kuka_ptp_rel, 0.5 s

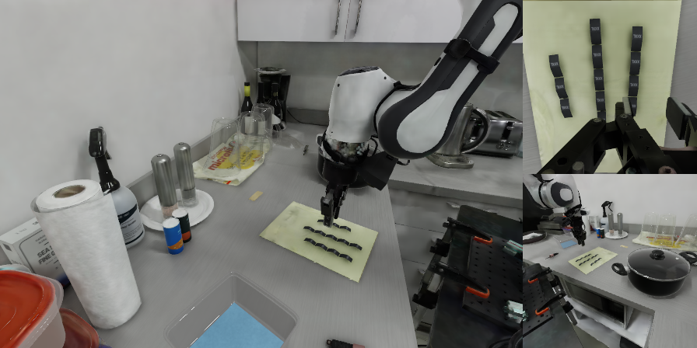R joints 5 13 12 -145 -9 157 21, 440 149 108, 1 0 -100, -8 100 0, 38. Camera 259 645 495, 56 -69 -47, -77 -63 1

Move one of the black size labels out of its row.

PTP_REL {A1 2.84, A2 7.08, A3 -3.90, A4 -0.64, A5 -6.58, A6 7.47, A7 5.82}
GRIP(38.0)
